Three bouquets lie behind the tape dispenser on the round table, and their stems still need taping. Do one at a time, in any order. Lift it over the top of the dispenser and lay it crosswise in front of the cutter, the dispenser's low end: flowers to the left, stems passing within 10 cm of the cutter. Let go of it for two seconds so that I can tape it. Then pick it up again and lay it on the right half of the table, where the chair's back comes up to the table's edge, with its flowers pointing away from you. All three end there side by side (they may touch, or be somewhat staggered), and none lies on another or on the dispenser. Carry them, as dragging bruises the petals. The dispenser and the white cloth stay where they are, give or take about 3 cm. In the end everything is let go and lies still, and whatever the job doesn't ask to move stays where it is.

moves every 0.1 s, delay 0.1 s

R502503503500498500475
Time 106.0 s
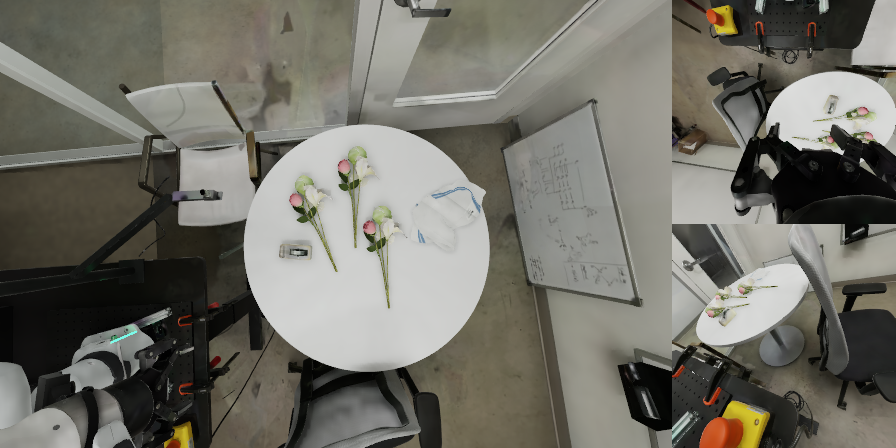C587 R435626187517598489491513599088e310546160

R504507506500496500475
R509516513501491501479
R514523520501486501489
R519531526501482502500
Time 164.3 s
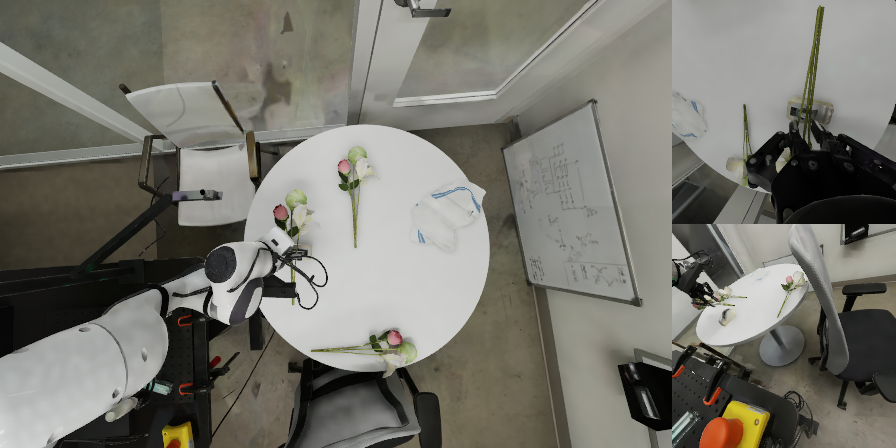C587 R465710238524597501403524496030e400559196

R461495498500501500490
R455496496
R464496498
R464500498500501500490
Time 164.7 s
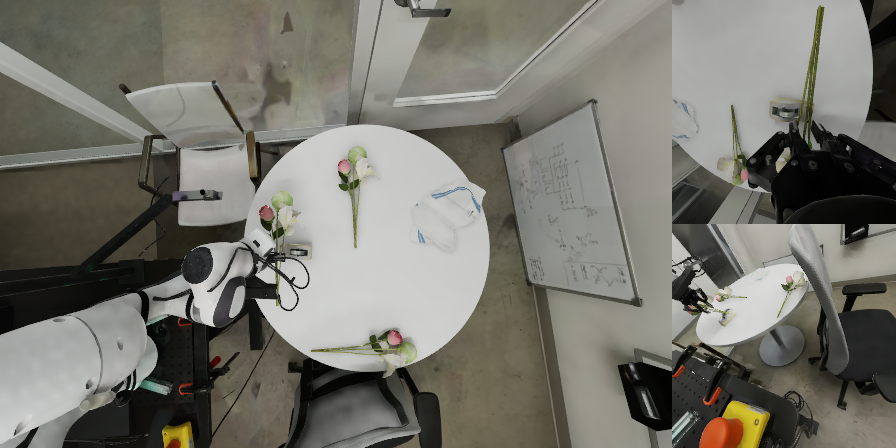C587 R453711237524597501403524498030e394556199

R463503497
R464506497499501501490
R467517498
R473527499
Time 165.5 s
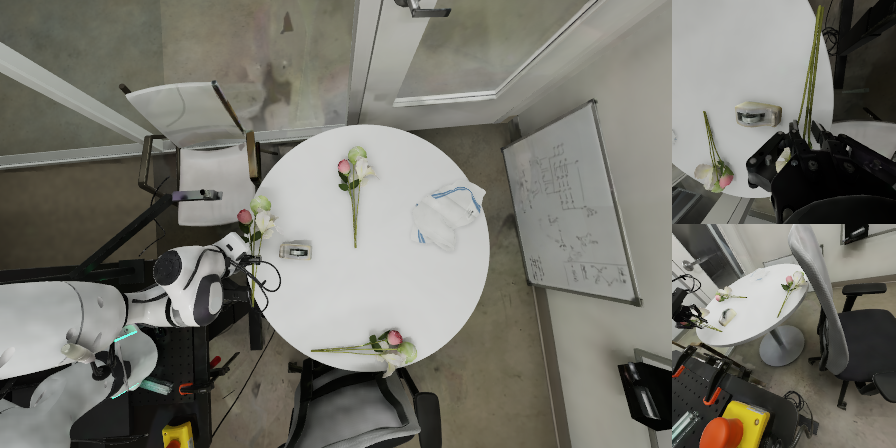C587 R434719234521598500402521501030e385560211

R510528505
R511525506
R511523507
R511521508
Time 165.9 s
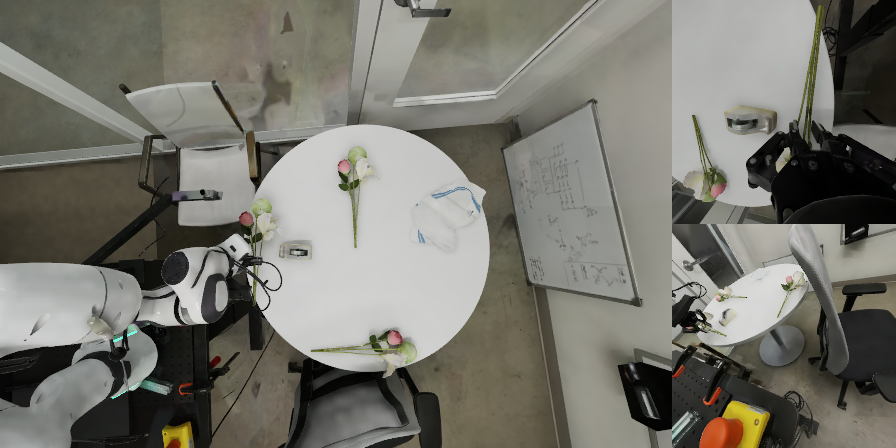C587 R433726233521598500402521501030e385566218

R510519507
R509516507
R509515507
R509515507
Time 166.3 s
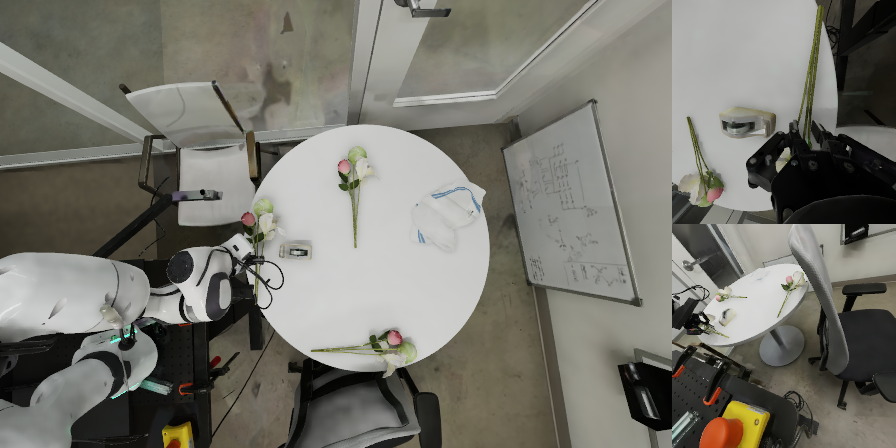C587 R434729234521598500402521500030e386570221

R509516507
R508515506
R508513506
R508510506
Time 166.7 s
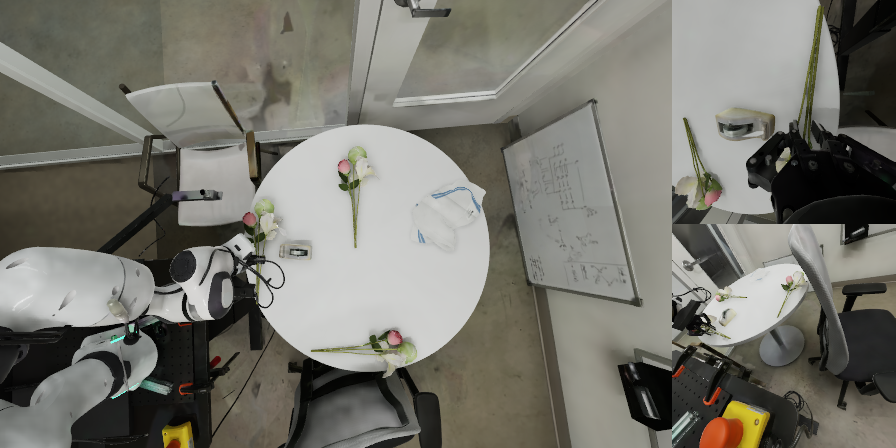C587 R434732234521598500402521500030e386573223

R508508507
R508506507
R508506506
R506506505
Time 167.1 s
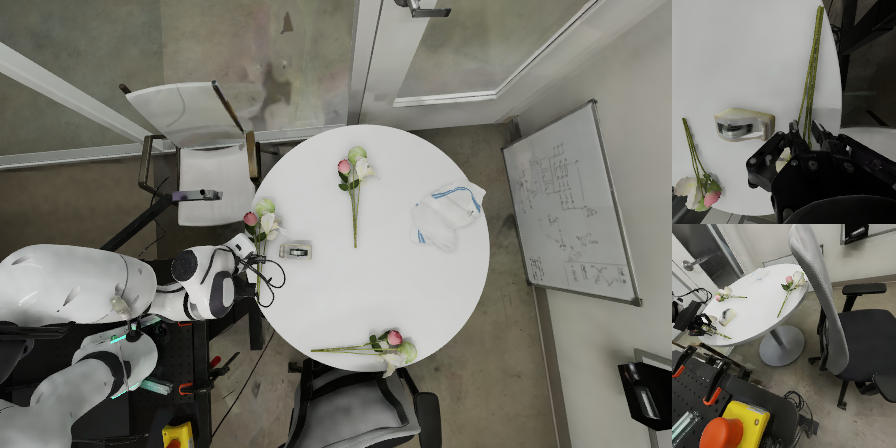C587 R435733234521598500402521501030e386574224

R504505503
R502503501
hold
hold
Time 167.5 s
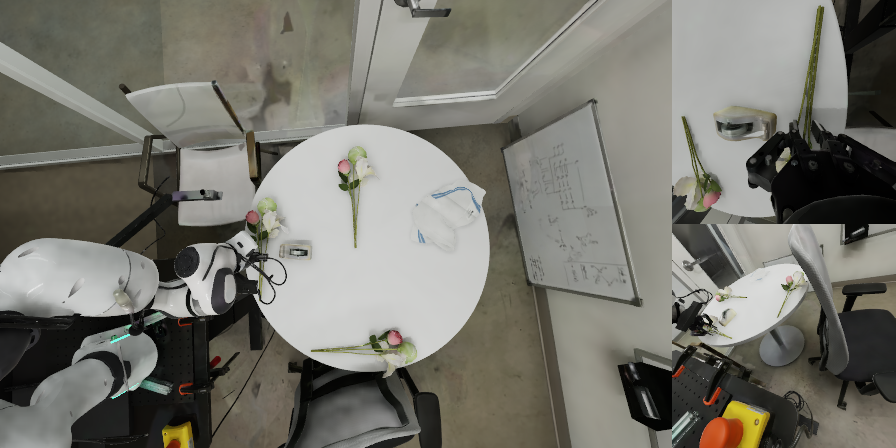C587 R436735236523597499403523500030e385576225

R500498499
R500498499
R499498499
R499498499
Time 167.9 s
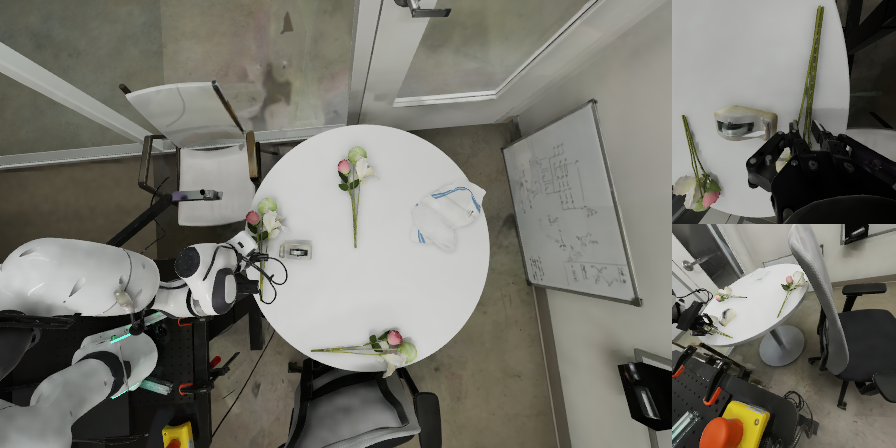C587 R436734235523597499403523499030e385576226

R499498499
R499498499
R499498499
R499498499
R499498499501501500530
R499497499501501500530
R498497499500501500530
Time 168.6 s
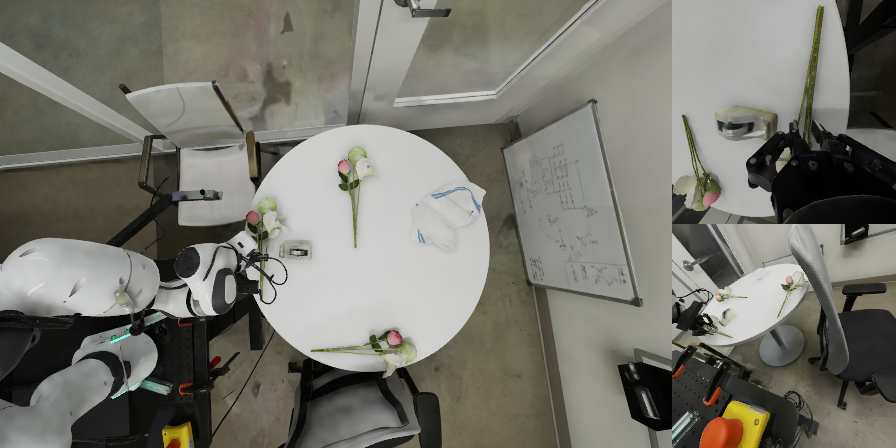C587 R436734236523597500403523499034e385576225

R498496499500500500521
R498488501500500501512
R499480502
R498478504500500507500
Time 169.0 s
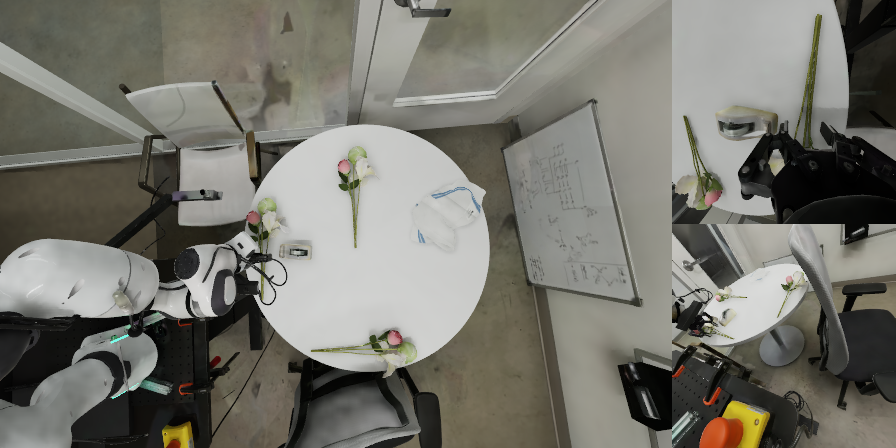C587 R436733236523597501403523500060e386575224

R498480503499500508500e536465447
R499480505499500511500e550465429
R506479505499500509500
R507480508499499510500
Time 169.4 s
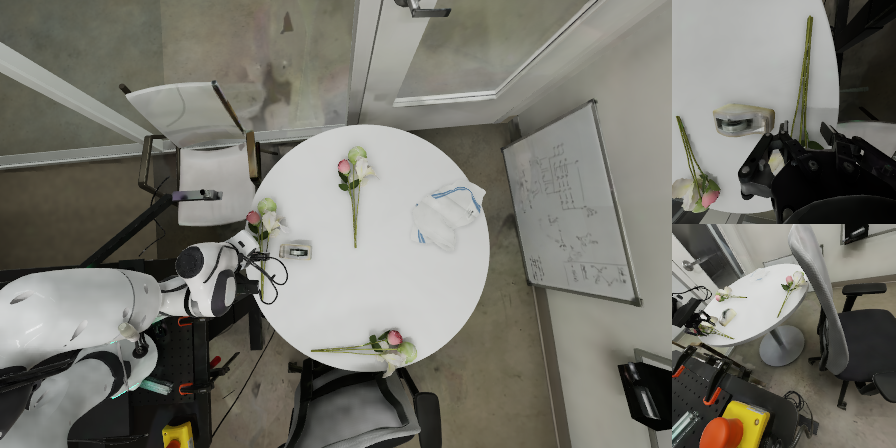C587 R434730237514599500401514501060e395568212

R507484507499499508500
R504486511499499512500
R502492509499500509500
R501495508499500506500
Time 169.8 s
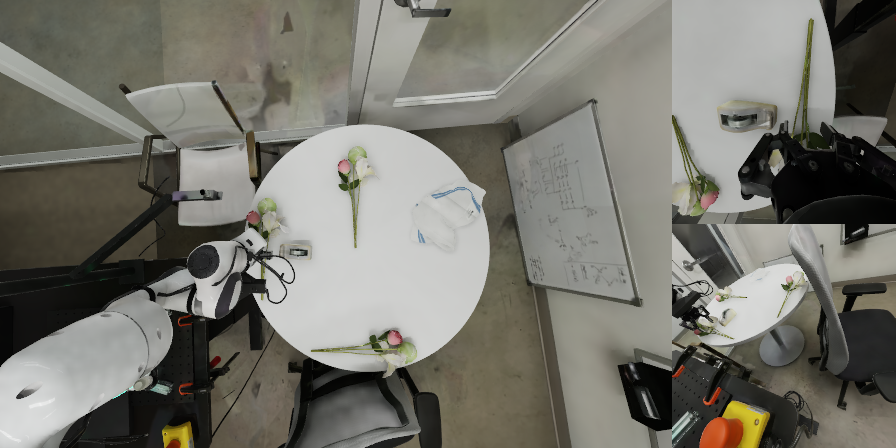C587 R436725239504600501400504501060e405563196

R500499504499500503500
R498501503
R498501504
R499501503
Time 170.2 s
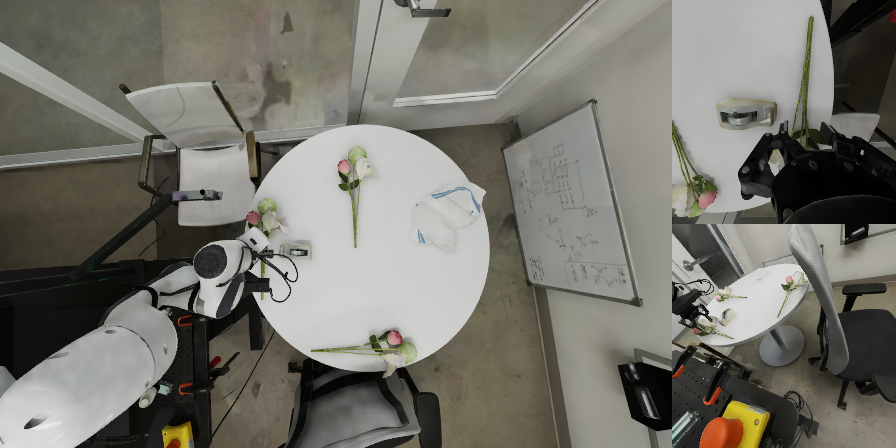C587 R436724239501600502400501500060e407563191

R501501503
R502501502
R502502501
R501502500
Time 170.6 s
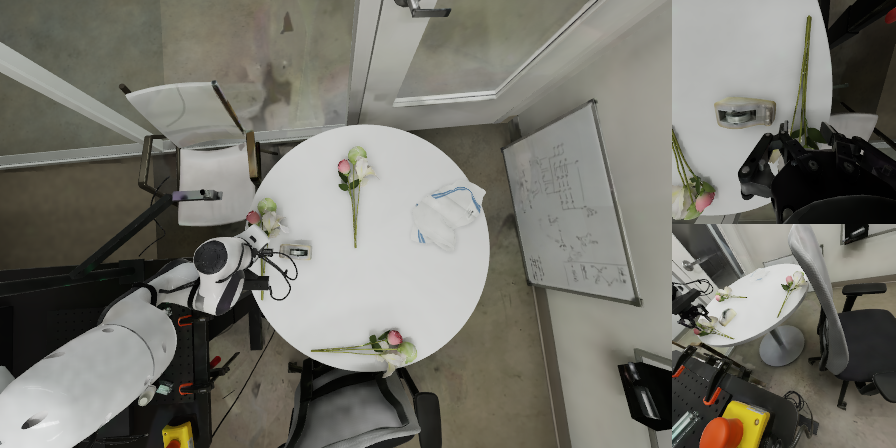C587 R436723240500600500400500500060e407563191

R500502500
R500502501
R499502501
R499502501
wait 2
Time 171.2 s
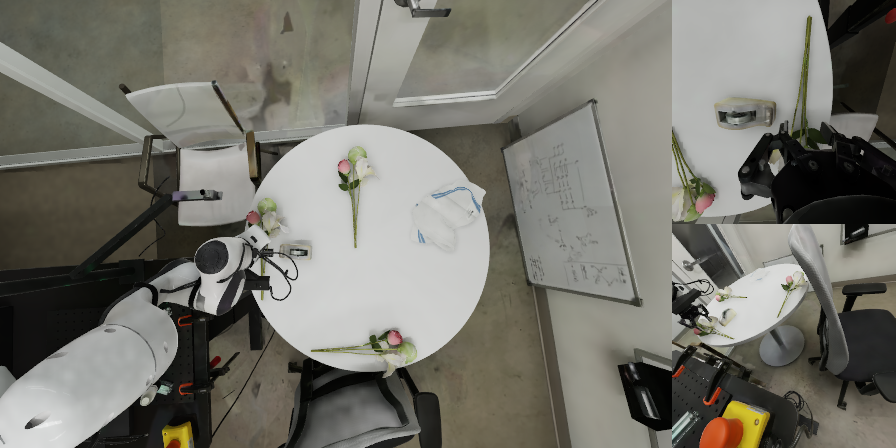C587 R436724240500600500400500500060e408563191

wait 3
R501508502
R501516505
R501523505
R502526504
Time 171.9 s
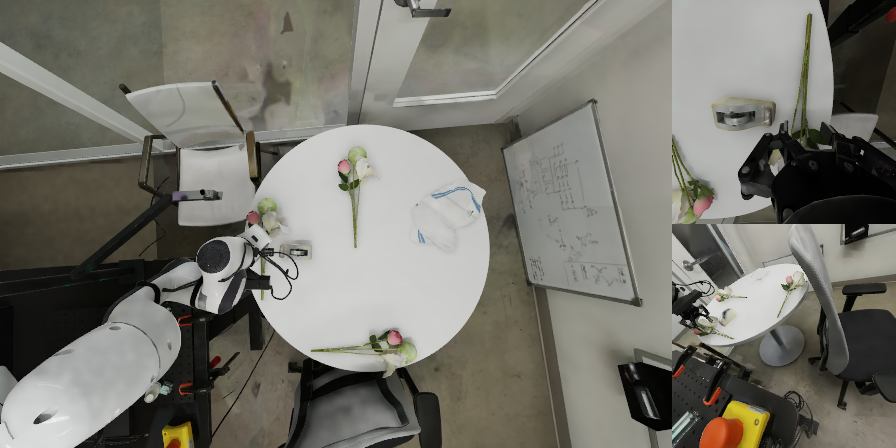C587 R436726240499600500400499500060e409564191

R503525504
R504520503
R504516503
R503513502
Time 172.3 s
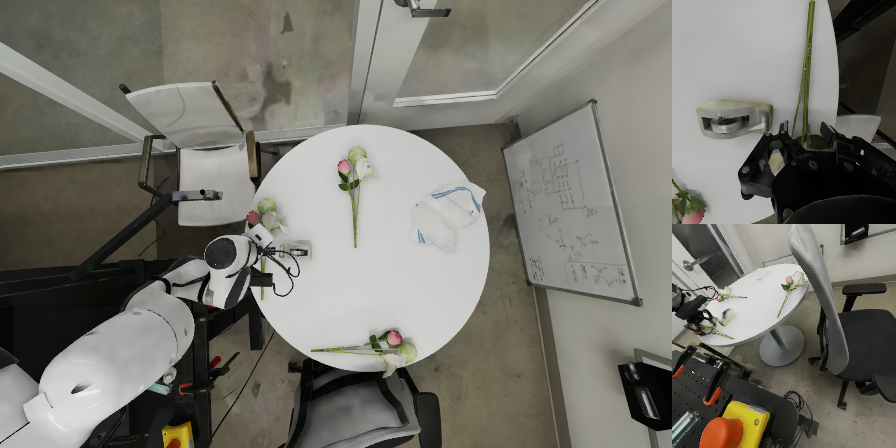C587 R436732241498600499400498501060e411569195

R502511501
R502509500
R501508500
R501508499
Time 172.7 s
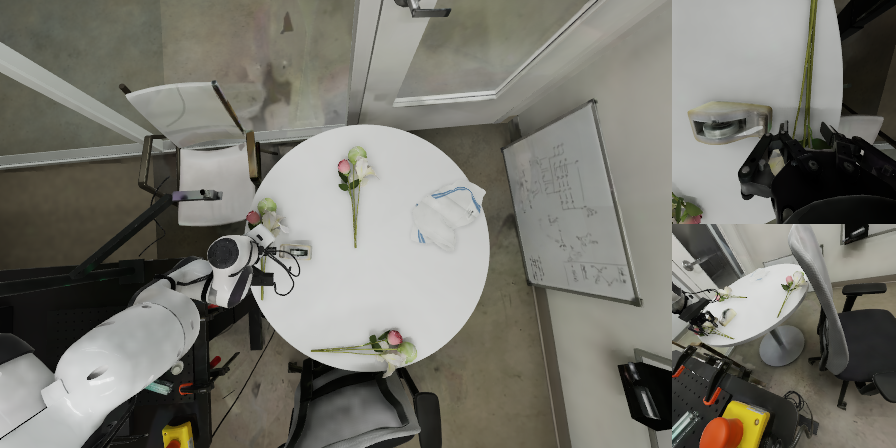C587 R435735241498600499400498501060e412572197

R501506499
R501504500
R502502501
R502501501
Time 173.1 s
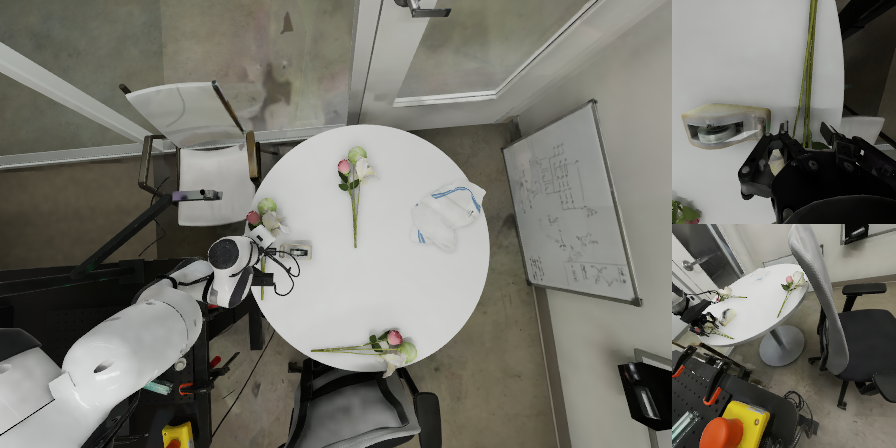C587 R435737240498600499400498501060e413573197

R503500501
R502500501
R502501500
hold
